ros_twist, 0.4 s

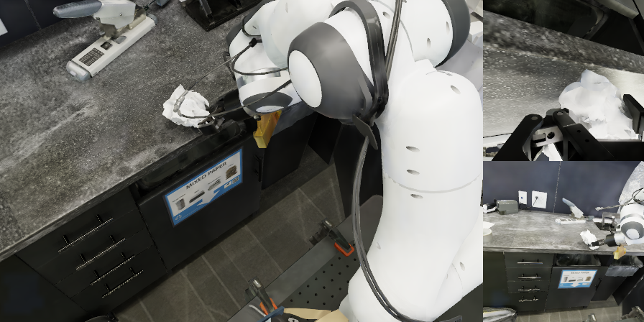R 606 -2 41, 57 50 -66, -52 83 19, 59. Camera 6 334 942, 42 -32 -85, -61 -79 0

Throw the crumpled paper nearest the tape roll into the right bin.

twist: {linear: {x: -0.064, y: -0.097, z: -0.016}, angular: {x: 0.12, y: -0.17, z: -0.29}}
gripper: {position: 0.022}
